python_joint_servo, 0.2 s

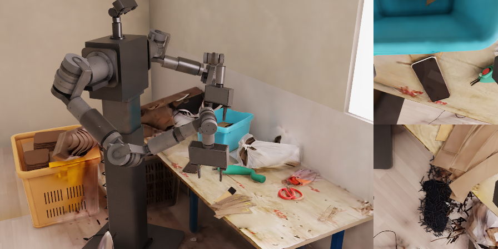R joints 149 -76 -113 -66 46 114 -69, 522 -238 157, -2 26 -97, 100 4 -1, 80. L joints 20 57 -21 -112 -81 102 -146, 392 303 226, -3 -7 -100, 94 -33 -1, 80. Camera 947 -1675 927, -32 88 -34, 94 34 0
right.servo_j([2.602, -1.323, -1.968, -1.149, 0.811, 1.990, -1.205])
right.gripper.move(0.080)
left.servo_j([0.353, 1.003, -0.372, -1.948, -1.407, 1.773, -2.546])
left.gripper.move(0.080)

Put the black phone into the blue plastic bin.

right.servo_j([2.607, -1.314, -1.961, -1.144, 0.814, 1.993, -1.213])
left.gripper.move(0.079)
